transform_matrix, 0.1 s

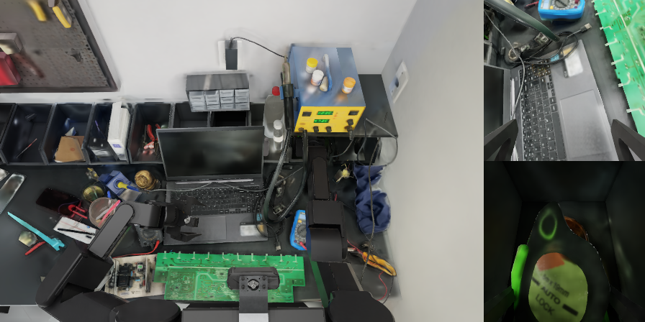R 691 -235 47, 74 0 -68, -1 -100 -1, 67. L 337 146 173, 14 -73 -67, -91 17 -38, 84. Camera -22 20 1180, 49 -1 -87, -2 -100 0
right matrix: 0.678 -0.012 0.735 0.691 -0.017 -1.000 -0.001 -0.235 0.735 -0.012 -0.678 0.047; gripper: 0.067
left matrix: -0.392 -0.909 0.141 0.337 -0.660 0.171 -0.732 0.146 0.641 -0.380 -0.667 0.173; gripper: 0.084

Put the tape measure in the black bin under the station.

right gripper: 0.082
left matrix: -0.392 -0.909 0.141 0.337 -0.660 0.171 -0.732 0.146 0.641 -0.379 -0.667 0.173; gripper: 0.085
